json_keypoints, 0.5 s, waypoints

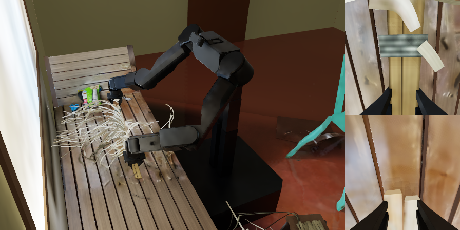R 498 -557 21, 1 -1 -100, -99 14 -1, 36. L 587 94 69, -1 -15 -99, -99 14 -1, 26. Base. Camera 913 1284 1216, -34 -75 -56, -91 41 0
{"right": {"points": [496.6, -556.3, 140.9, 525.2, -561.3, 21.2, 469.8, -553.5, 20.7]}, "left": {"points": [588.0, 111.7, 187.9, 563.9, 96.7, 69.1, 609.4, 90.4, 69.6]}, "base": [0.0, 0.0, 0.000]}

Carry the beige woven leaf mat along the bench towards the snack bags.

{"right": {"points": [495.7, -557.2, 140.2, 533.3, -562.8, 20.7, 461.1, -552.4, 19.7]}, "left": {"points": [586.7, 111.1, 185.9, 553.5, 97.9, 67.2, 615.5, 89.5, 67.2]}}
